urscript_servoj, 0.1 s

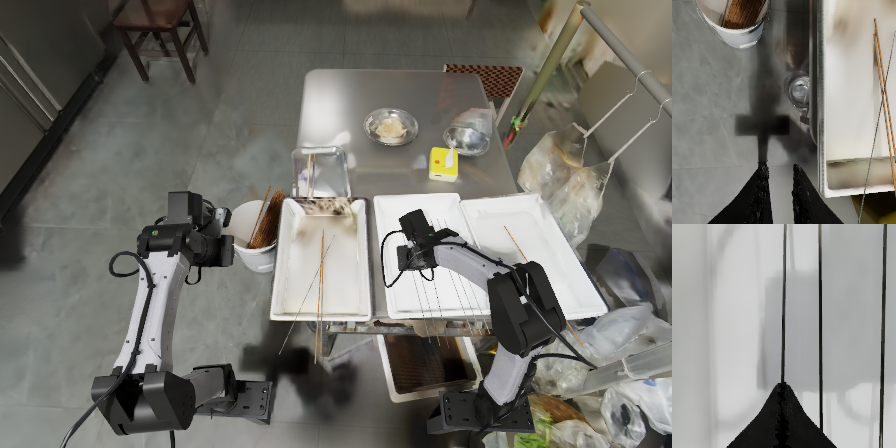R joints 26 108 70 -33 7 19, 374 -150 39, 33 3 -94, 10 -99 1, 2. L joints 7 72 73 -67 11 4, 281 315 215, 40 -14 -90, -2 -99 15, 18. Camera -105 41 951, 55 3 -84, 5 -100 0
servoj([0.4540, 1.8820, 1.2155, -0.5793, 0.1159, 0.3249]) # right
rq_move(251) # right
servoj([0.1242, 1.2629, 1.2753, -1.1758, 0.1931, 0.0669]) # left
rq_move(206) # left

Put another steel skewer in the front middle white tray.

rq_move(203) # right
rq_move(208) # left
